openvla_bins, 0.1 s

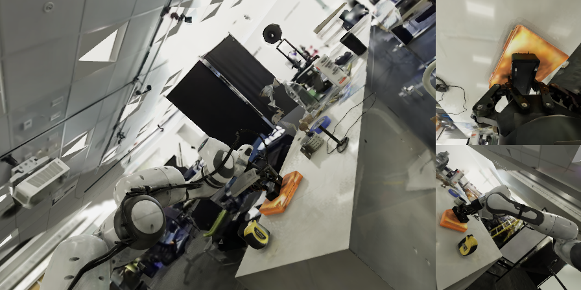R 224 166 1045, 81 49 32, -58 61 54, 49. Camera 405, -74 -66 -6

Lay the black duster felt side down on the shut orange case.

129 129 128 128 127 128 25
